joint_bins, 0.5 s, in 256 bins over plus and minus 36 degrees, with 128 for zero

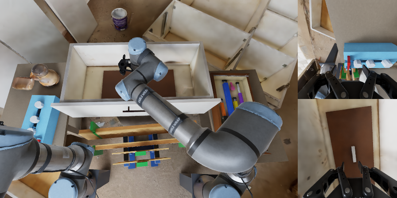R joints -44 -120 -76 -74 89 -43, 577 58 674, 1 0 -100, 100 -2 1, 52. L joints -9 -94 -104 -102 85 -9, 212 675 695, 1 -50 -87, 100 2 0, 88. Camera 148 6 1476, 37 -1 -93, 4 -100 2

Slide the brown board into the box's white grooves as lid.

127 122 131 129 129 122 151 128 128 128 128 128 128 255
